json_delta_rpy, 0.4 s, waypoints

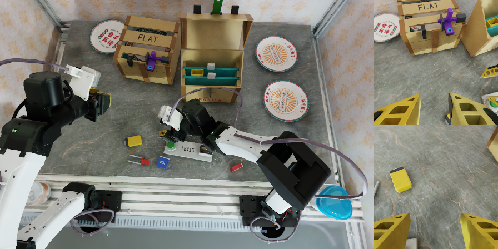R 263 64 77, 23 80 -55, 96 -26 2, 55. L 292 234 250, 68 -29 -67, -35 -94 4, 30. Camera 10 -29 844, 32 2 -95, 3 -100 -1

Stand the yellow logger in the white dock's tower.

{"right": {"position": {"x": -23.6, "y": 43.4, "z": -0.9}, "rotation": {"roll": 0.6, "pitch": -0.6, "yaw": 20.1}, "grip": 0.60}, "left": {"position": {"x": 0.5, "y": -0.2, "z": 0.4}, "rotation": {"roll": -0.2, "pitch": -0.2, "yaw": -0.1}}}
